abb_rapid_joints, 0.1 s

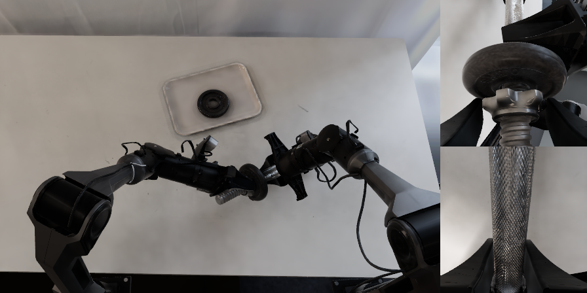R joints 11 100 -57 44 49 46, 280 -83 101, -1 53 -85, -85 -46 -27, 25. L joints -28 106 -49 -89 59 50, 240 -20 126, -11 -89 -45, -7 -45 89, 55. Camera -14 21 930, 41 1 -91, 1 -100 -1
T_ROB_R: MoveAbsJ [10.8,99.9,-56.8,44.2,48.9,46.1], vmax, fine, tool0;
T_ROB_R: g_MoveTo 24.5;
T_ROB_L: MoveAbsJ [-28.2,106.5,-48.9,-89.0,59.5,50.3], vmax, fine, tool0;
T_ROB_L: g_MoveTo 55.2;

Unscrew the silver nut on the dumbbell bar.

T_ROB_R: MoveAbsJ [11.3,99.6,-56.4,44.3,48.2,46.7], vmax, fine, tool0;
T_ROB_R: g_MoveTo 0.0;
T_ROB_L: MoveAbsJ [-29.6,104.8,-49.9,-85.6,56.1,49.3], vmax, fine, tool0;
T_ROB_L: g_MoveTo 82.4;
